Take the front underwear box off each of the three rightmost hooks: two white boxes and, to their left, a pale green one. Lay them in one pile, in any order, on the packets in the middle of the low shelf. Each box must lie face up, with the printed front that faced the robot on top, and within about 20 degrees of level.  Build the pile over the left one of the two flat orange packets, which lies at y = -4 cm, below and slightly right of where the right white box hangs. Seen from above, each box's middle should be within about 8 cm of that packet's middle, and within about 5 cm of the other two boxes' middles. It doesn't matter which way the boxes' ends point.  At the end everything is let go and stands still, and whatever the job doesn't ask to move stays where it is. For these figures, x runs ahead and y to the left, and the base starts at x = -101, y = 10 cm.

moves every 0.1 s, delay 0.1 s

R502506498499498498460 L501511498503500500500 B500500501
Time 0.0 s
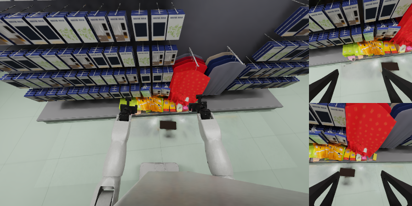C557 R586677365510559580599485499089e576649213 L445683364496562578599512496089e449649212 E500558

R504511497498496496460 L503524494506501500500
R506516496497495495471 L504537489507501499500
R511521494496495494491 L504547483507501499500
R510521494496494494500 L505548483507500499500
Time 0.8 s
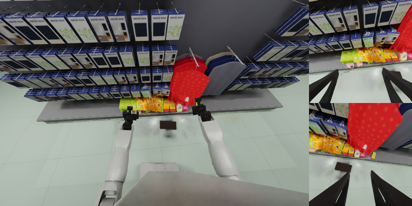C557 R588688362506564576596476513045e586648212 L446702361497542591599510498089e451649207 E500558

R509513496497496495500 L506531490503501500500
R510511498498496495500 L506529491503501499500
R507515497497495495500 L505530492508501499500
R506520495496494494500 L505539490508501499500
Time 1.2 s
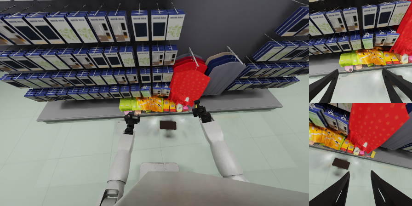C557 R590694360505567574593471520045e591647212 L447713358498533594600509498089e453649207 E500558

R508512497498496496500 L504530491503500500500
R509511498498496496500 L505527492504500500500
R508515497497495495500 L506527495508501500500
R508519496496494493500 L506538492508501499500
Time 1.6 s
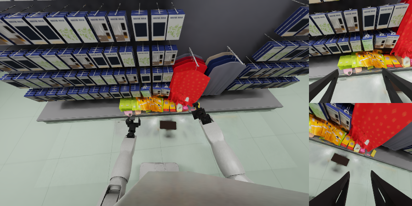C557 R592701358504570571590467527045e596645212 L448725355498524597600509500089e455650212 E500558

R508512497497496495500 L505528492503501500500
R508510498498496496500 L505526493503501500500
R508513499498495495500 L505528494507501500500
R508518497497494494500 L505538493507501499500
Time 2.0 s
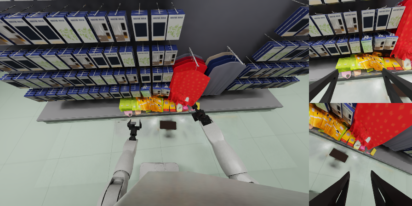C557 R593706357504572569586462534045e600644213 L449736351499516599600508500089e456649222 E500558

R508512498497496496500 L506526496504501499500
R509510498497496496500 L506525497505501499500e504503540
R509513498497495494500 L505530495507501500500
R509519498497494493500 L504537493502501500500
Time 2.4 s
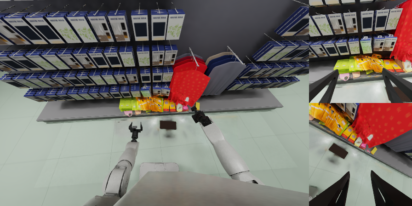C557 R595711355504575566581460542045e604645214 L451745349500509600600507500089e458650235 E500558

R507516499498496496500 L502529495502500500500
R506511500 L502520494505501500500
R503506502e502522497 L501515493503501500500
R505513499499497497500e506521499 L502526488
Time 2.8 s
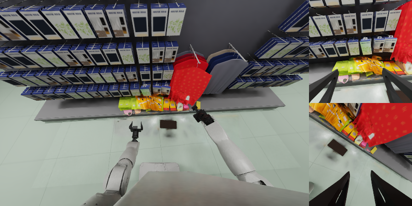C557 R595704354503576565578458546045e609642214 L451742349499504600600507500089e458649235 E500558

R505513497499498497500 L500524490503500500500
R505519495497497496500 L502529490501501499500
R505515497498497497500 L501527490505501499500
R508517497498496496500 L501532488501500500500
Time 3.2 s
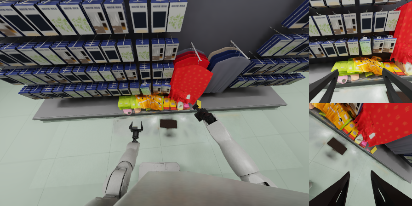C558 R599708350504578562575457550045e615648211 L454747344500502600600505500089e461657228 E500558

R507514499499497496500 L501526490502501500500
R506509501 L500520493505501500500
R502507501 L500513494504501500500
R504513499499497497500e507525500 L500525491
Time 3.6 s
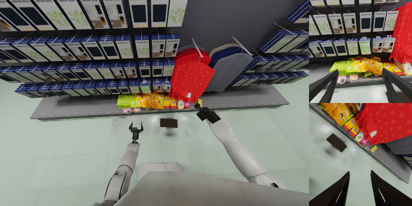C557 R602694350504579562572455553045e624639211 L457736342499497600600505501089e464652222 E500558

R505513498499498497500e507526500 L500525491503501501500
R508517498498497496500 L502530490501500500500
R507514499499498497500 L501526490504501500500
R509517498498497496500 L503532489501501500500
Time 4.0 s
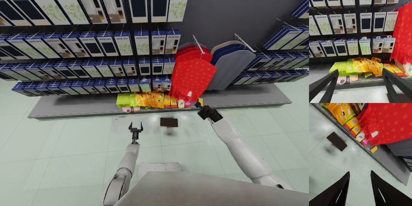C558 R601691348504580560568454557045e624639211 L454736340499495600600505501089e461654217 E500558

R506514499498497497500 L502526490502501500500
R504508501e507529502 L501519494505501500500
R504504503e502529500 L500513494504500500500
R506512501500498497500 L501525492
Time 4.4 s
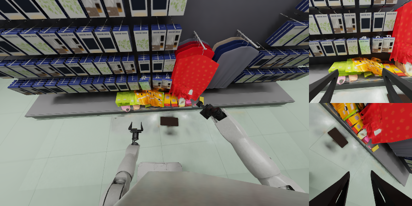C557 R606682348505581559566453559045e631635212 L458729339499490600600504501089e463654213 E500558

R501515497499498498500 L501525491503501500500
R505519496498497496500 L503532489500501500500
R507513499499498496500 L502527490504501500500
R509516499498496495500 L502532490500501500500
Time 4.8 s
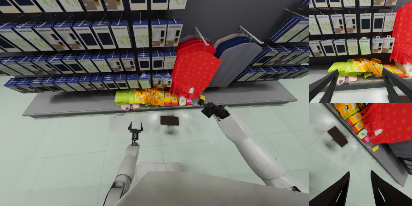C558 R601674349505583556563453562045e629630215 L454724341500488599600504501089e458650213 E500558

R506512501499497496500e507528503 L501525491502501500500
R505508502e502532502 L501518494505501500500
R502505503 L501513494504501500500
R501515498498497498500 L502526492
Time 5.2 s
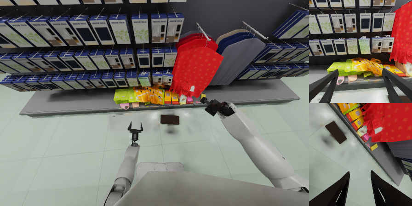C558 R601669347507583556559452564045e632631214 L453722339500484599600504501089e457654208 E500558

R504514498498498498500 L502525492502501500500
R509514499499497496500e509525503 L503532490500500500500
R508510501500498496500e504530503 L503526490503501500500
R505517499499496496500 L504531490500501500500
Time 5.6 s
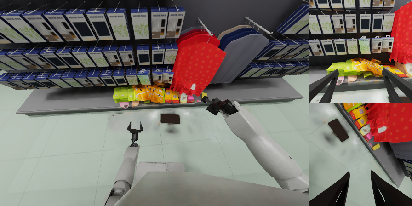C558 R609663349506584554553451570045e645628219 L459719335497482598600503504089e467654203 E500558

R502515499499497498500 L503525491502501500500
R504509500 L502518494504501500500
R505503503e498526504 L502513494504501500500
R506510502499498497500e497527503 L503525492500500500500
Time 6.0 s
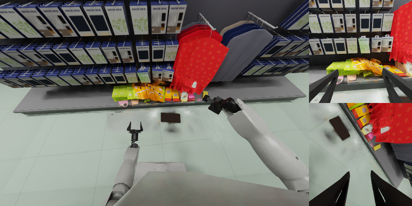C558 R607657344507585552552453571045e641626215 L457714335500478598600503500089e460654201 E500558

R504512501500498497500e498527503 L502525492502500500500e500524493
R500519495497496497500 L503530490499501500500
R503514498499498497500 L503522493502501500500
R505508501e503531506 L502518494504501500500
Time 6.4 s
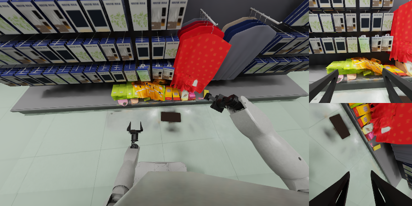C557 R606654345507586550547453574045e641627219 L457713335499478597600503501089e461654200 E500558

R507511501499498497500e500534506 L502526491502501500500
R503510502500498498500 L502525492504501500500
R499512499 L501520493503501500500
R504514499499497497500e502532506 L503527490501501499500
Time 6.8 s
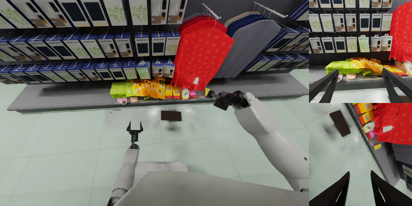C558 R602646345508587549545453576045e637625221 L452708334499474597600502501089e456654197 E500558

R506511501499497496500e498536507 L502525492502501500500
R506516500499497496500 L503532490500501500500
R502514500499498498500 L503526491503501500500
R504517498498496496500e503531506 L504532491500501500500
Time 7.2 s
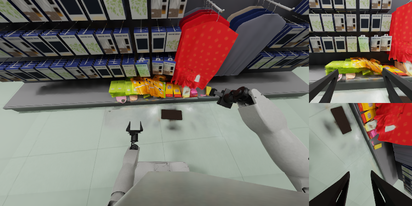C558 R609639341510588547540453579045e642623220 L458703330500472596600501500089e460652192 E500558

R506511500500497497500e501532508 L503526492503501500500
R503508502 L504518494503501500500
R502515498498498498500 L504526491504501499500
R506518498497496495500 L505537489499501499500
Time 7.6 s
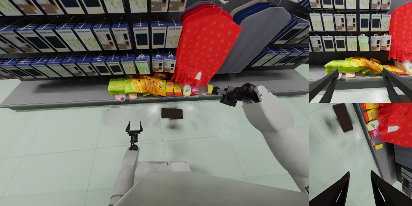C557 R608632344510588546535454582045e644621227 L456698331499469595600501501089e462652191 E500558

R508513500499497495500e510522508 L505532490502500499500
R506514499499497496500e508524507 L505530490501500500500
R503511500 L504522493503501500500
R504510500500498498500 L504521494503501500500
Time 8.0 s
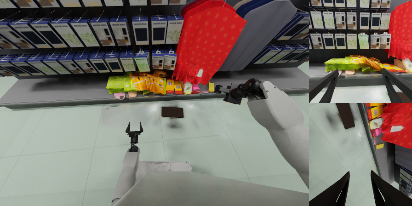C558 R609626337512589544529455584045e646616223 L457697323499468595600500501089e462651183 E500558

R506513500499497496500 L503523493500501500500
R507517498498496495500e512500498 L503525492497500500500e492513494
R507516497497496496500e512494496 L504521492495501499500e490506494
R508512497498497496500 L503516493496502500500
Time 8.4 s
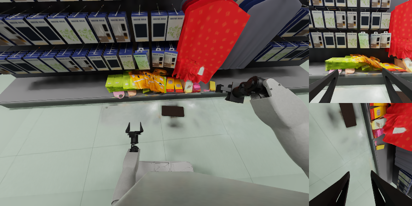C558 R613622335514590542523455586045e652610221 L462694321500469595600500500089e465647181 E500558

R507510498499498496500 L498513494497500500500
R505510498498498497500 L499508496494500500500
R504510498498498497500 L502506497491501500500
R505509499499498497500e508493498 L501502495491501500500
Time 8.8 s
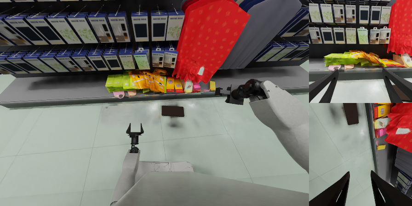C558 R615625334515590541519457588045e654608220 L462696321500477597600499500089e463647179 E500558

R505508499499498497500e509492498 L501502495491500500500e489499482
R505506498 L501503495494500500500e489500486
R505503500 L501504495497501501500
R503502500 L500505496
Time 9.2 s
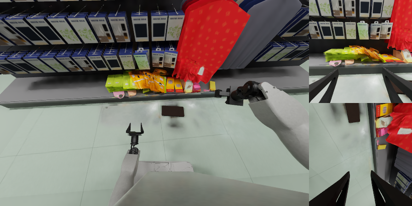C558 R616626333517590540517457589045e656606219 L462695321499485599600500501089e461646175 E500558

R502502500 L501505496
R502502501 L501505496
R502502501 L501505497
R502501501 L501505497
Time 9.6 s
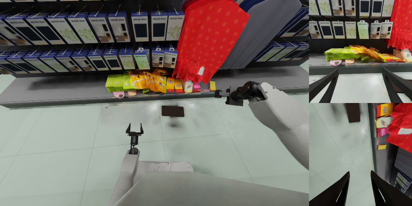C558 R616627333517590540517457589045e656606219 L461696320499485599600500500089e461646174 E500558

L501503498
L500502499
R500502500 L500502500
R500502500 L500502500
